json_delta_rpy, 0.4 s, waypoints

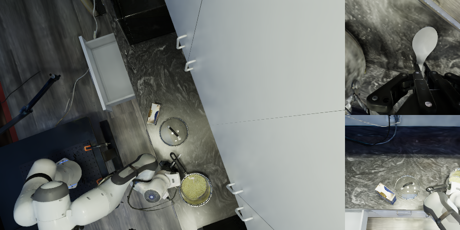R 594 -166 28, 35 15 -92, -48 87 -4, 11. Camera 662 19 1404, 2 6 -100, 93 -36 0

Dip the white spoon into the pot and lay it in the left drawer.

{"arm": {"position": {"x": -84.6, "y": -43.7, "z": 80.7}, "rotation": {"roll": -1.3, "pitch": 2.8, "yaw": -13.4}, "grip": 0.00}}
